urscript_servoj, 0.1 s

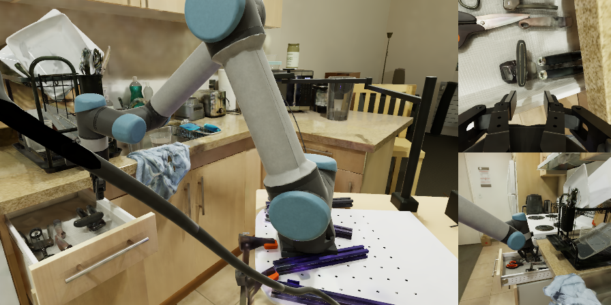R joints -198 -65 106 -141 -95 -57, 625 -81 -19, 15 -14 -98, 61 -77 20, 36. Camera 150 680 370, 8 -95 -31, -100 -9 0
servoj([-3.4497, -1.1375, 1.8431, -2.4616, -1.6589, -0.9898])
rq_move(147)

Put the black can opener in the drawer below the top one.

servoj([-3.4177, -1.0526, 1.7328, -2.3250, -1.6411, -0.8759])
